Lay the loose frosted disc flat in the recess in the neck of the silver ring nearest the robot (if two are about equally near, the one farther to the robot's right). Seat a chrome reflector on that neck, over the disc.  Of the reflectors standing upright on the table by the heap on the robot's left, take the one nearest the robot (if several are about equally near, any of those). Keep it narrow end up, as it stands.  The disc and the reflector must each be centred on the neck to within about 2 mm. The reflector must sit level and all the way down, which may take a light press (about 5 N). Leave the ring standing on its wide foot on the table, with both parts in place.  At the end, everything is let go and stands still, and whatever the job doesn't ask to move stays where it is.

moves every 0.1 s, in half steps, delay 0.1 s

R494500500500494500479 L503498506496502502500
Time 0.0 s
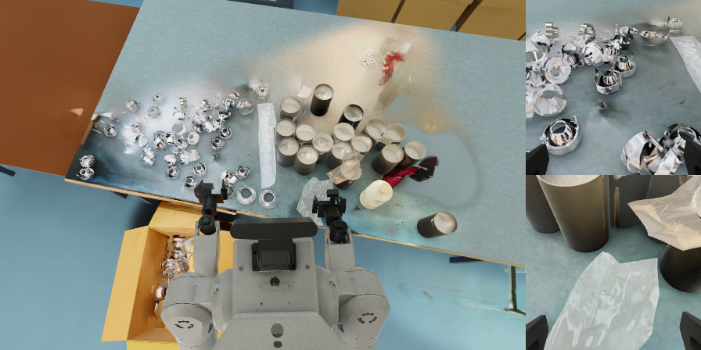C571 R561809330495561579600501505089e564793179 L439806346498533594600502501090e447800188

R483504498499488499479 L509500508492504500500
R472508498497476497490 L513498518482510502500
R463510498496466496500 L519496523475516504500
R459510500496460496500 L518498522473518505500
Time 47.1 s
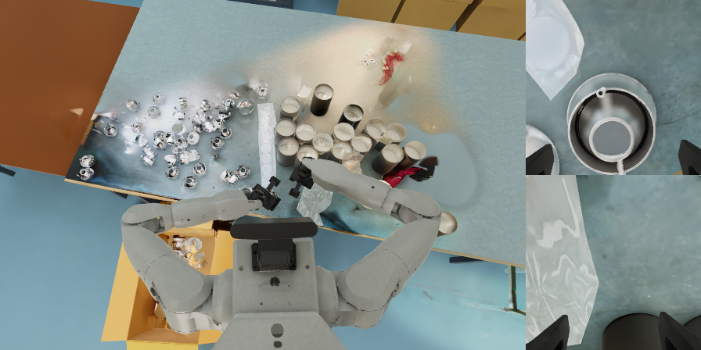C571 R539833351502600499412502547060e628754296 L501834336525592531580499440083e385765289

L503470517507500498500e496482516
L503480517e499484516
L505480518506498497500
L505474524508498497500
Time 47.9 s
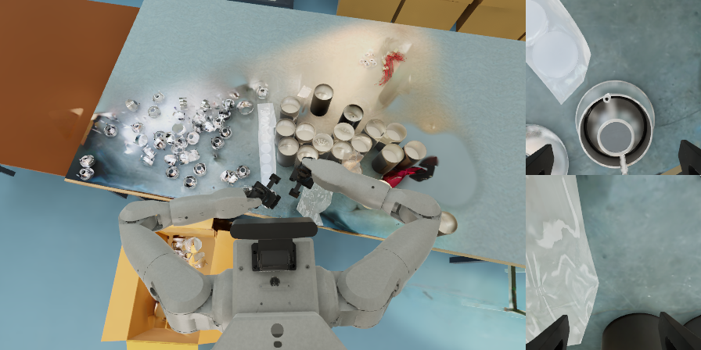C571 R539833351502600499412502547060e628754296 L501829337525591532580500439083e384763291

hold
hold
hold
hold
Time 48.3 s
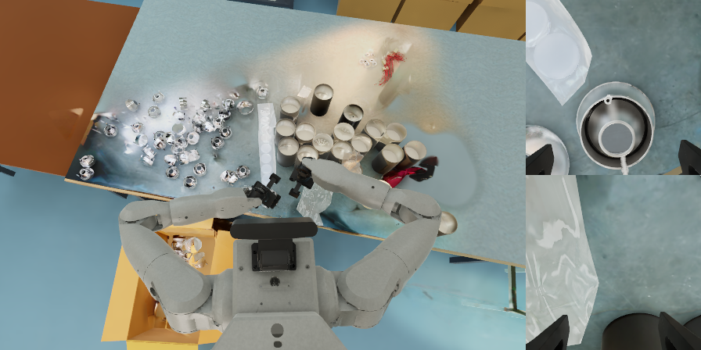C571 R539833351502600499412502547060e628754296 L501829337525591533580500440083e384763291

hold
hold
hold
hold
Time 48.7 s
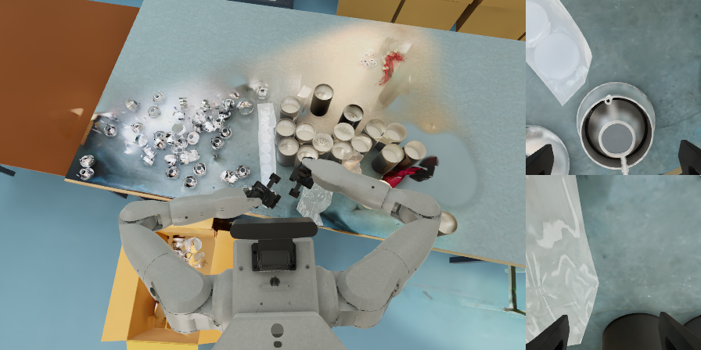C571 R539833351502600499412502547060e628754296 L501829337525591533580500440083e384763291

hold
hold
hold
hold
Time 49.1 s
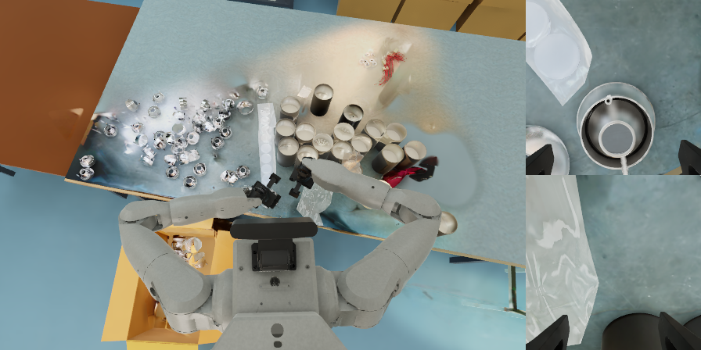C571 R539833351502600499412502547060e628754296 L501829337525591533580500440083e384763291

done
